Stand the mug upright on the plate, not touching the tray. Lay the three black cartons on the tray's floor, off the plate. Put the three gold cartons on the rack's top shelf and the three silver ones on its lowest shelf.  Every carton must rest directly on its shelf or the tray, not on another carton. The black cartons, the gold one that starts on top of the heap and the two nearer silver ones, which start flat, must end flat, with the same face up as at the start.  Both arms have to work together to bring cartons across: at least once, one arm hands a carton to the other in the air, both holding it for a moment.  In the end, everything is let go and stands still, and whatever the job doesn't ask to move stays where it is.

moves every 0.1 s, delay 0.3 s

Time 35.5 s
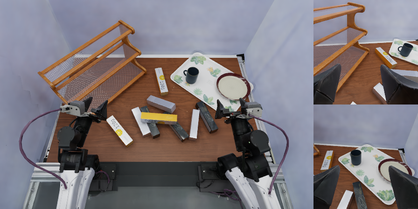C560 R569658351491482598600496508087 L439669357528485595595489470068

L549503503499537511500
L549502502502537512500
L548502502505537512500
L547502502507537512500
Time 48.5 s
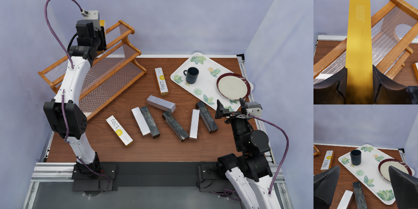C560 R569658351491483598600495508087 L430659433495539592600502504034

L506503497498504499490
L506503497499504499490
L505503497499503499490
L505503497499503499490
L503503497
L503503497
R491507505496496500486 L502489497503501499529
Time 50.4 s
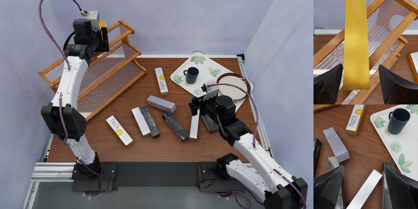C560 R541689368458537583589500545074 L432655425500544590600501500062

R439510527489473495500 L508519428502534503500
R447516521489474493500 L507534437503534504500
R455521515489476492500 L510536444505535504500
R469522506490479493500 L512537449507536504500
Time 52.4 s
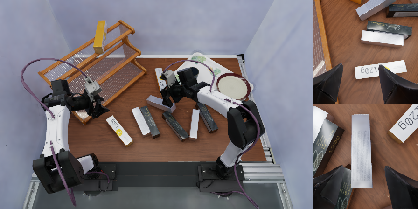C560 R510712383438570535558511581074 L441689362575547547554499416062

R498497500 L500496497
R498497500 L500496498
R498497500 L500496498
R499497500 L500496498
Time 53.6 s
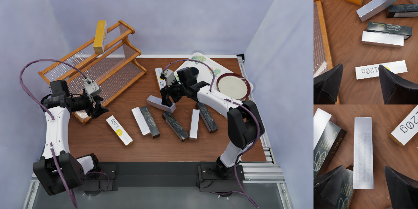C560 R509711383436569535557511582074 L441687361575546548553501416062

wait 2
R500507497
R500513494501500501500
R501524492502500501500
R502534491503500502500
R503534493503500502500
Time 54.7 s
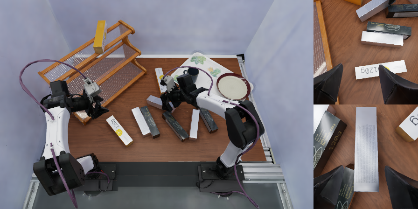C560 R509719379436569534556511582074 L441688361575546548553501415062

R501515499
R502512499
R503510498
R503511497
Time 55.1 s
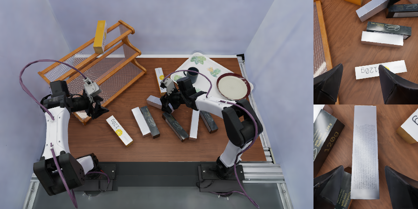C560 R509723380435567536555510583074 L441688361575546548553501415062

R503511496
R504511496
R504511496
R504511496
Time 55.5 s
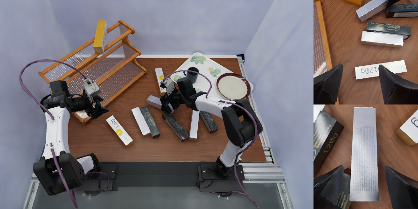C560 R508723380434566536555509583074 L441688361575546548553501415062

R504511496
R504511496
R504511496
R504510496
R502507498
R501502501
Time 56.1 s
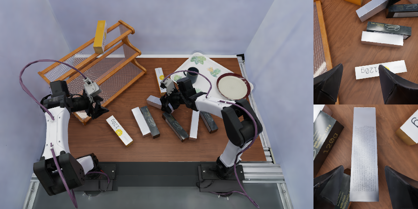C560 R509724380434566536555509583074 L441688361575546548553501415062

R500499502
hold
hold
hold
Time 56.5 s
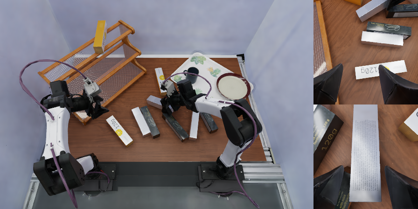C560 R509726379435567536555510583074 L441688361575546548553501415062

R501500501501501500460 L500500500500500500518
R501500501500501500460 L500500500500500500518
R501500501500501500460 L500500500500500500513
R501500500500501500460
R501500500500501500462
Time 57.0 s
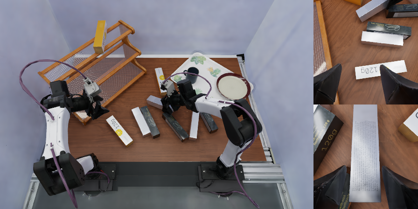C560 R509726379434566536555509583053 L441688361575546548553501415072

R501500500500501500463
R501500500500501500463
hold
R501493500
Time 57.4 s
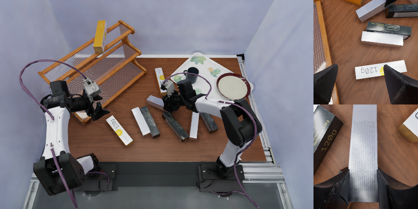C560 R509726379434566536555509583039 L441688361575546548553501415079

R501486500
R501467500
R501448500
R500436499503491502490
R497429501508482506490
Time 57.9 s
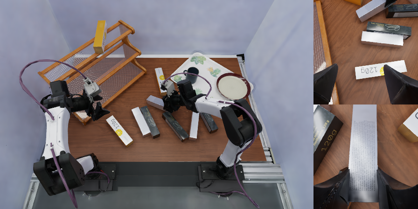C560 R509726379434566536555509583038 L441688361575546548553501415079

R492434498511473509490
R488443493511468510490
R480458486510465511490
R471467481510462512490
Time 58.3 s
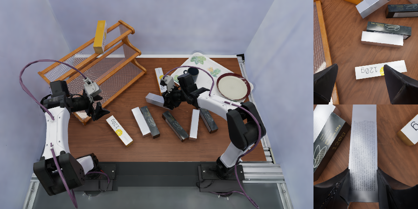C560 R508714379432566531549510586038 L441688361575546548553501415079

R465477479509461514490 L512509500500506499500
R464485478507461514490 L523517499501511498500
R465486478506463514490 L539528499502518498500
R467483477505465514490 L548532500504523497500
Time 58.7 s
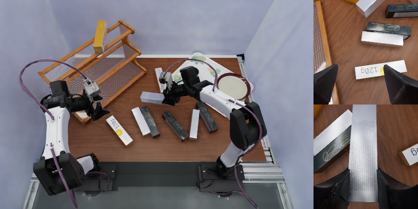C560 R504705377420558515522505597038 L441688361575546548553501415079

R472479480504471514490 L545525506506522497500
R477479482503476513490 L539517512507518497500
R483480484501483510490 L527507514508511498500
R487482486500488508490 L518501512508506499500
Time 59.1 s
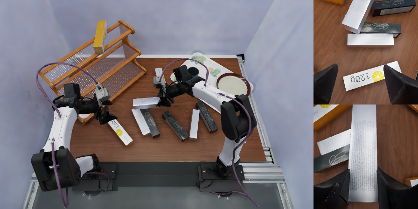C560 R496707373415551492492502600038 L452697358583545532538496408079

R491482489500492506490 L509497509506502499500
R494482491500494506490 L505496507504501499500
R495482493499495505490 L504496505
R495482494499495505490 L504497503
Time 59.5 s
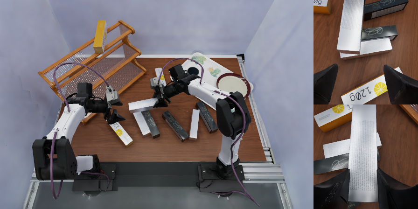C560 R492706370414547481478499598038 L460702360587543523526499403079

R495482494499496505490 L504497502
R495482495499496505490 L503498502
R495483495499496505490 L503498502
R495483494499496505490 L504497502
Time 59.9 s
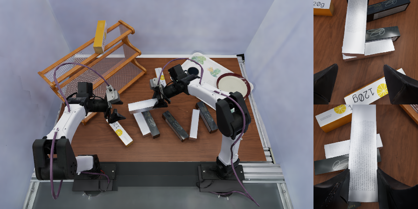C560 R491706369414547480477499597038 L460701361587542524526501403079

R495483495499496505490 L504498502
R495483495499496505490 L504498502
R495483495499496505490 L503498502
R495483495499496505490 L503498502
R495483495499496505490 L504498501
R496484495499496505490 L504498501
R497489495500497504490 L504498501
R499494496 L503498501
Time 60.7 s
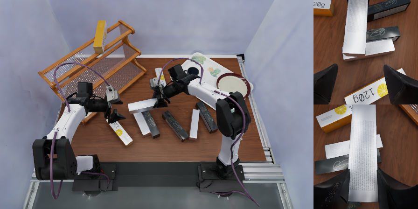C560 R491705369414546480477499597038 L460701361587542524526502403079

R500497497 L503498501
R500498497 L504498501
R500498498 L504498501
R500498498 L504498501
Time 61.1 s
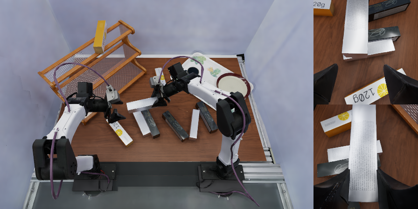C560 R490702369413543477474498597038 L460701361587542524526502403079

R501498498 L503498502
R501498498 L504498501
R501498498 L504498501
R501498498 L504498501
R501498498 L503498501
R501498498 L509499505500501499495
R501498498 L514501508500501499495
R501499498 L520502511500501499494
R501498499 L524504513501500499494
R501499499 L522504514501499500495
R501499499 L519503514502498501494
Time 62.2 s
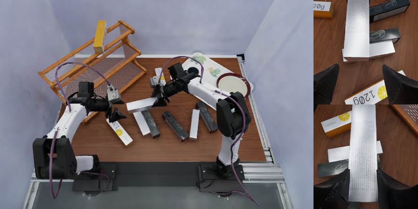C560 R490702369413543477474498597038 L462701362588541523525501403075

R500498499 L514502515502496502494
R500498499 L511502514502495502494
L507503513502495503494
L504503512501495503494
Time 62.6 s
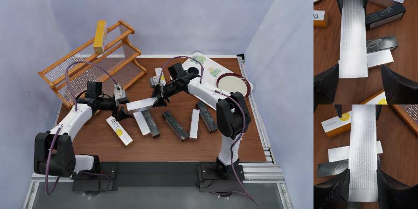C560 R490702368413543477474498596038 L470702362590539519521500402068

L501503511501496503494
L499503509501496503494
L499502509502497503494
L499501508502497503494
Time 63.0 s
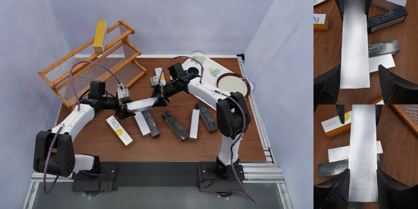C560 R490702368413543477474498596038 L473702364590539520521500402060

L499501508502497503494
L499501508502497503494
L499501508502497503494
L499501507502497503494
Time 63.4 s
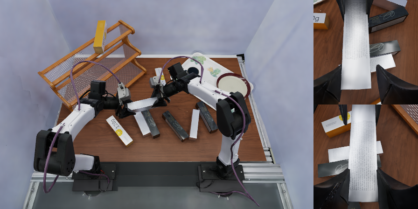C560 R490702368413543477474499596038 L473703364590539520522499402052

L499501507502497502494
L499500506501498502494
L500500505501498502494
L500501505501498502495
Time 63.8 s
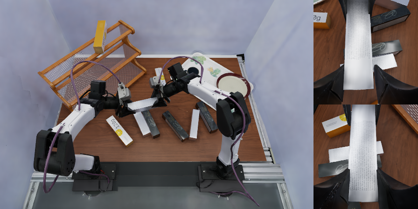C560 R490702368413543477473499596038 L473703365589540521523500403044

L500501505501498502495
L499501505501498502507
L499501505
L499501505
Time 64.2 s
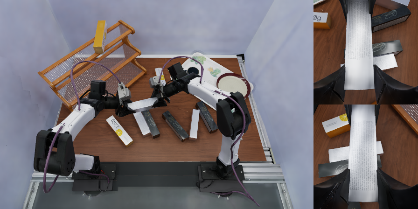C560 R490702368413543477474499596038 L473703365589540521523501403041

L499501505
L499501505
L499501505
L499501505
L499500504
L499500504
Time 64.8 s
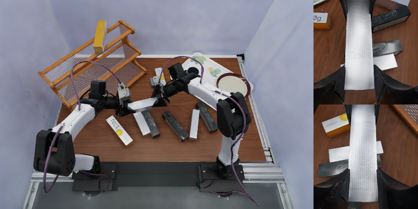C560 R490702368413543477474498596038 L473703365589540521523501403041

L498500504
L498500504
L498499504
R500500500500500500537 L499499503501499501490
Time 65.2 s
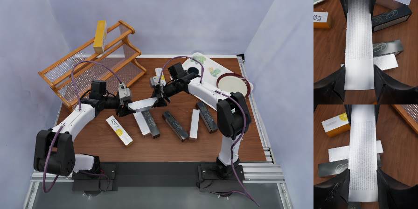C560 R490702368413543477474498597038 L473703365589540522523501403041

R500500500500500500537 L499499503
R500500500500500500535 L499499503
R501504500499500499505 L500497501501500499461
R501510500498501497500 L501494500501501498461
R502512501497501496500 L502494499501501498462
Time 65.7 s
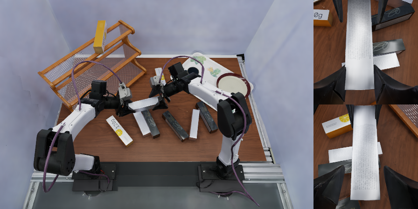C560 R490700368412542477473497596072 L472704366588542523525501403040

R502512501497501496500 L502494499501502498490
R507510502497501496500 L502494499501502498490
R513507504497501496500 L502494500502502498490
R526501507497501496500 L503494499502502498490
R536495510497501496500 L503493499502502498490
R550486516498504495500 L493488504504496498490
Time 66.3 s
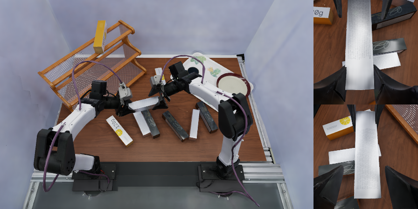C560 R490699368412541477473495596074 L472705366587543524526501403038

R558482516498506494500 L484483508507490498490
R563484520497514491500 L471485510508481498490
R565486524496521488500 L461487511509473498490
R563492533496527486500 L457491513508468497490
